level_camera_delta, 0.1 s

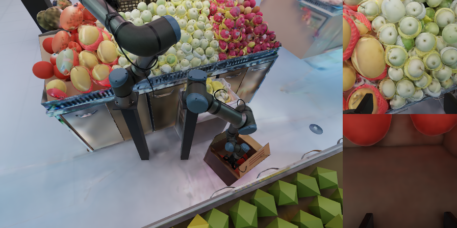R 545 1572 521, -29 93 -22, 60 0 -80, 87. L -381 422 1107, -1 88 47, 100 0 3, 88. Camera 1891, 0 80 59, 100 0 0

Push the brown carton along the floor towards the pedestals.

R489500493500503501501
